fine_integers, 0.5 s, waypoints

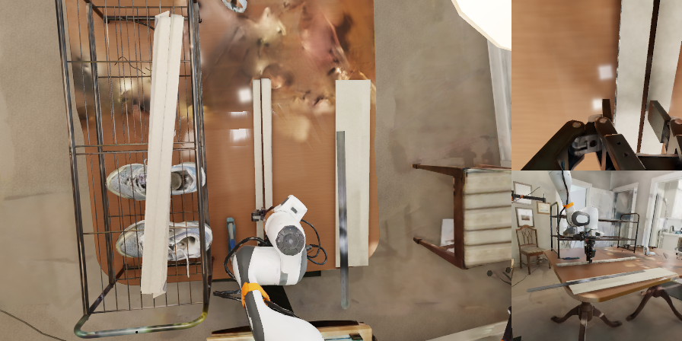R 558 94 22, 1 1 -100, -2 100 1, 42. Camera 792 244 1122, -9 -9 -99, 0 -100 9
55770,9360,2155,-376,31348,139,4175

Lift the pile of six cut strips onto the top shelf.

56156,10909,2230,-530,31084,-21,7228
